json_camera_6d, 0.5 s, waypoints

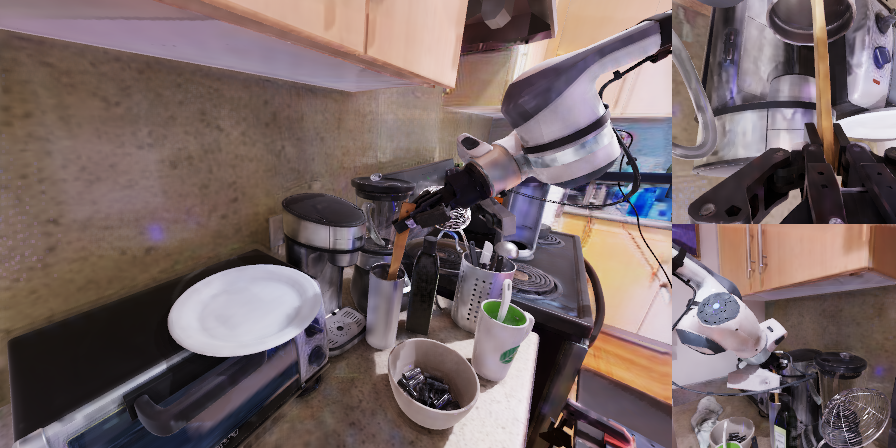R 131 2 548, -82 51 26, -6 37 -93, 10. Camera 486, 2 -94 -34
{"arm": {"position": [0.131, 0.002, 0.548], "rotation": [0.571, 0.776, 0.268, -0.064, 0.368, -0.928], "gripper": 0.010}}

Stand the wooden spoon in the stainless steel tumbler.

{"arm": {"position": [0.131, 0.001, 0.549], "rotation": [0.571, 0.776, 0.268, -0.066, 0.369, -0.927], "gripper": 0.034}}
